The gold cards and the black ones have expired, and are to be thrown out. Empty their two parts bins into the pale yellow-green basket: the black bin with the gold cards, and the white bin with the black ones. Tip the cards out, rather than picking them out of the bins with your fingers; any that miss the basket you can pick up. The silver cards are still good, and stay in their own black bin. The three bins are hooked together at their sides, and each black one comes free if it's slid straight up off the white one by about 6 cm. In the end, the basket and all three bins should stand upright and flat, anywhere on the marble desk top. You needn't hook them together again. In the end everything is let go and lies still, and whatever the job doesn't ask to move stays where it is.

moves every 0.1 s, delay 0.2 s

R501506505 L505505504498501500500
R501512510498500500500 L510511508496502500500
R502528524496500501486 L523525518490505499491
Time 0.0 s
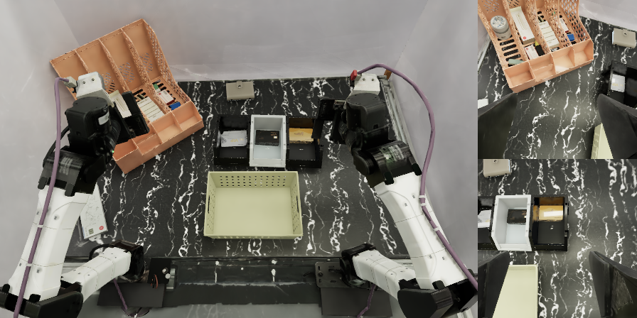C560 R556670374500547588600508496092 L425663373487540591597486520092

R504539538495500501486 L535537527485507499491
R505550549494500502479 L545547534480509498485
R503552553495498502488 L550549536479510497491
R501550554497497502482 L551542535481510496486
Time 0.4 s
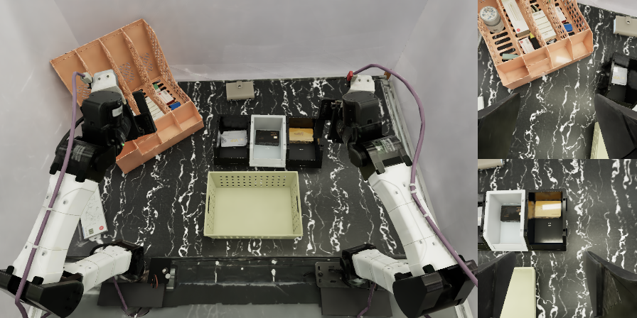C560 R557680380501554584599508494078 L430672378490550586598490518083

R501549554499497502489 L551534534484509494492
R501549552501497502484 L551531534486509494487
R502551550501498502490 L551535534485509494492
R503544543502498502488 L550541532484509494487
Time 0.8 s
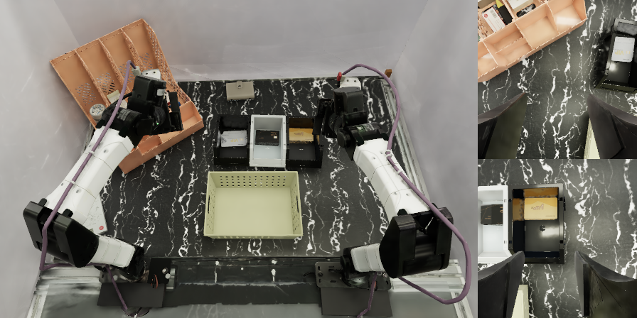C560 R558701394500563577599508493057 L445692390497571570599495510068

R502537539503499502493 L550543531483509494492
R502522530504499502494 L549544529484509495488
R502512523505499501500 L548543528484509495493
R502502516505499501500 L543538523486508495491
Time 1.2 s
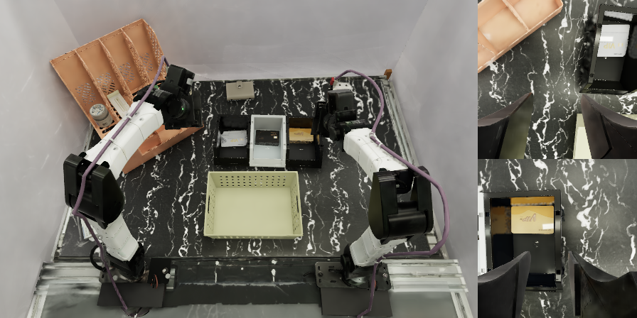C560 R559718405499567574599509492044 L458708401504584555600494503053

R502497511505499500500 L538532519487507496495
R502496508503499500500 L528519512491506497495
R502498506 L521508507494505497500
R503498505 L513499501497504498500
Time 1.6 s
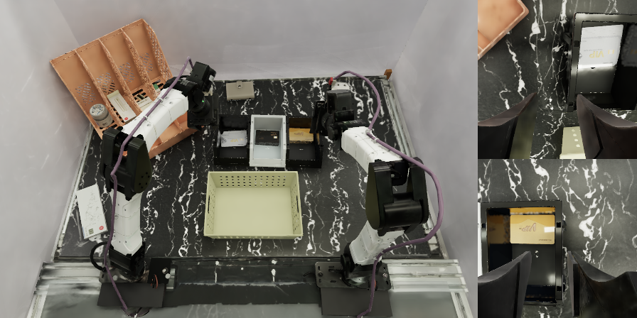C560 R559720408498566575599510493042 L470725410509592539600491497043

R503498505 L509493499499503498500
R503497505 L507491499
R501496504 L507492499
R500496504 L506492500
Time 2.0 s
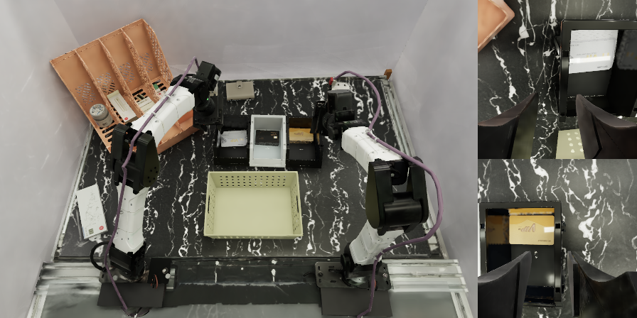C560 R560721409498566575599510493042 L472727411511593536599490496043

R499496503 L506492500
R499497503 L506493500
R500497502 L504496500
R500497502 L502499499
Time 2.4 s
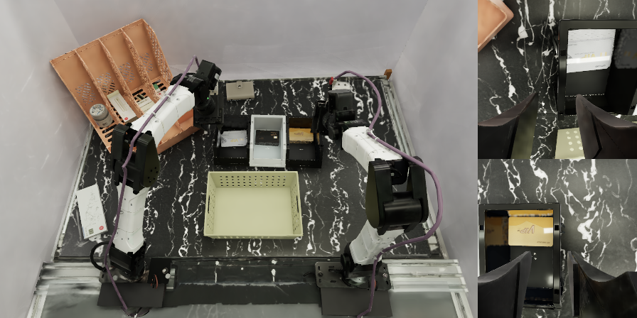C560 R560721409498565576599510494042 L473726411511592537599490495043

R500497502
R500497501
hold
hold
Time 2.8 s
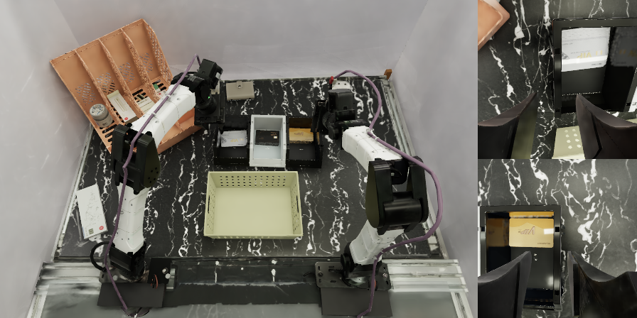C560 R560720410498565576599510494042 L474725411512592537599489494043

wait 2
L500506500
L502510500
L503521500
L505531499
L505541498
L506542500
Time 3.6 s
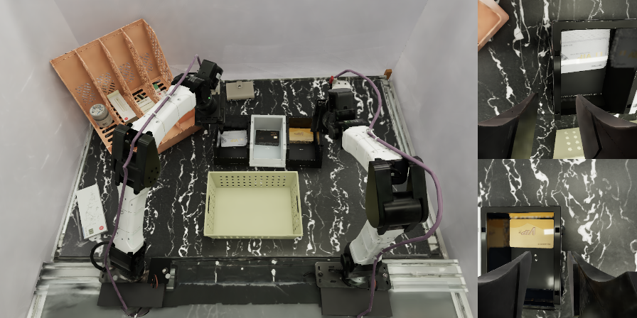C560 R560720410498565576599510494042 L474727411512592537599489494043

L506536502
L506529504
L505517504502499498500
L504510504
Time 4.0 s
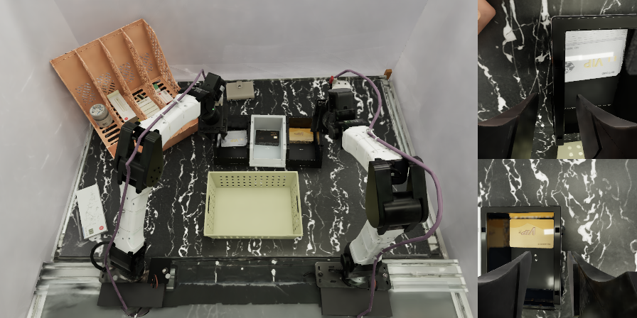C560 R560720410498565576599510494042 L475738409511593534599490493043

L503506502501499498460
L502505500501499499460
L501505499500499499473
L500505499500499500494
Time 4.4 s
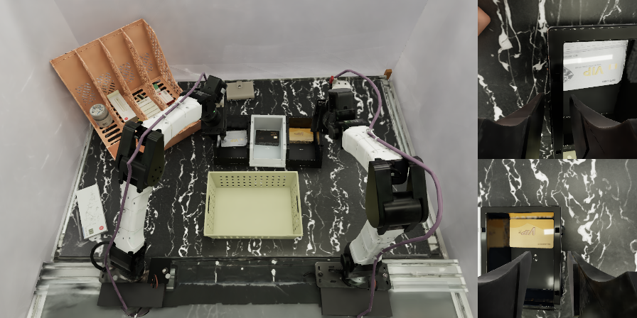C560 R560720410498565576599510494042 L475740411512593536599490493018

L501505498500499500494
L500505499500499500494
L501505498
L501505498
L502502500501499499494
L503499502502499498494
L504489503503499498494
L504480505504499498494
L504468504504499499494
L504457504504499499494
L504447504504499500494
L503442504504499500494
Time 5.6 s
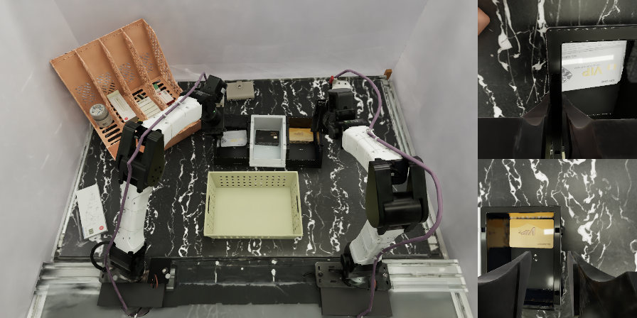C560 R560720410498565576599510494042 L476739411512593536599490493008

L501443502504499500494
L498445500503499500494
L492454497500498499494
L487461495498498499494
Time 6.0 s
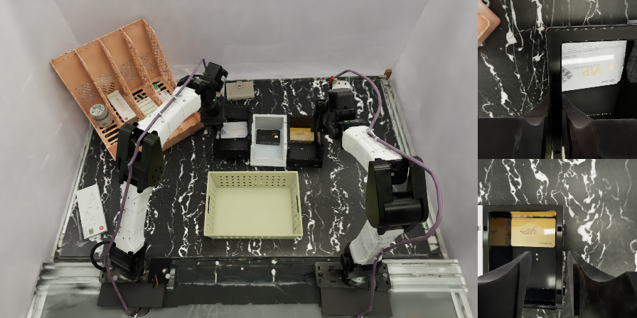C560 R560720410498565576599510494042 L477725412512592537599490492008

L487474494497498499494
L489484495
L491489498
L495489500
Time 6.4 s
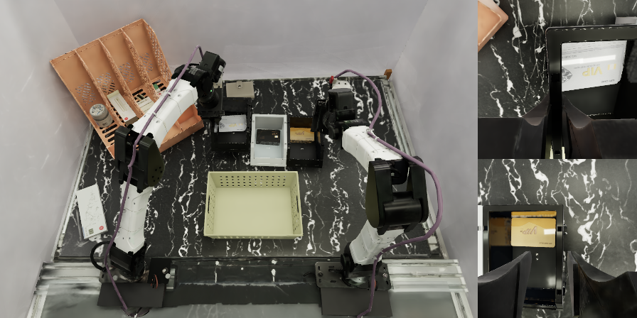C560 R560720410498565576599510494042 L475718411512592536599490493008

L497488502
L498489504
L499491503
L500494502
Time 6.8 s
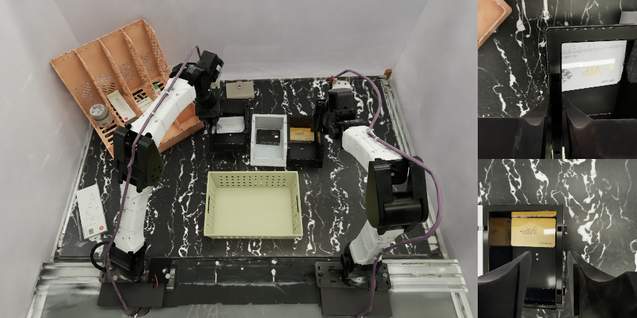C560 R560720410498565576599510494042 L474717410512593535599490494008

L500497500
L501497500
L501497500
L500497500
L500497500
L500497500
L500498500
L500498500
L500498500
L500498500
L500498500
L500498500
L500498500
L500498500
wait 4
